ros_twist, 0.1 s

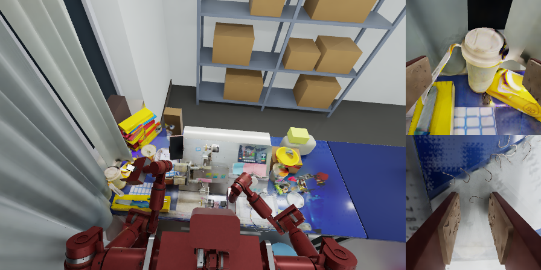R 344 -134 12, 1 1 -100, 100 -6 1, 21. L 440 450 217, 9 86 -50, 99 -10 1, 74. Camera -66 37 1179, 64 0 -77, 4 -100 3

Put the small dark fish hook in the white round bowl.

right_twist: {linear: {x: 0.000, y: 0.000, z: -0.007}, angular: {x: 0.03, y: 0.00, z: 0.02}}
right_gripper: {position: 0.016}
left_twist: {linear: {x: 0.000, y: 0.000, z: 0.000}, angular: {x: 0.00, y: 0.00, z: 0.00}}
left_gripper: {position: 0.074}
